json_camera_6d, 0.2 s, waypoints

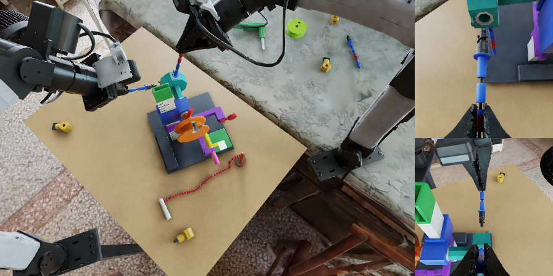R -51 -188 534, -81 46 38, -34 -88 34, 7. L -194 -109 590, 42 2 91, 32 93 -17, 7. Camera 709, -2 -37 -93
{"right": {"position": [-0.051, -0.188, 0.534], "rotation": [-0.484, -0.143, -0.863, -0.341, -0.878, 0.337], "gripper": 0.007}, "left": {"position": [-0.194, -0.109, 0.590], "rotation": [0.847, -0.361, -0.390, 0.320, 0.932, -0.168], "gripper": 0.007}}

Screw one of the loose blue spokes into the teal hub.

{"right": {"position": [-0.051, -0.188, 0.534], "rotation": [-0.485, -0.143, -0.863, -0.341, -0.878, 0.337], "gripper": 0.005}, "left": {"position": [-0.192, -0.108, 0.590], "rotation": [0.852, -0.361, -0.378, 0.319, 0.932, -0.173], "gripper": 0.000}}
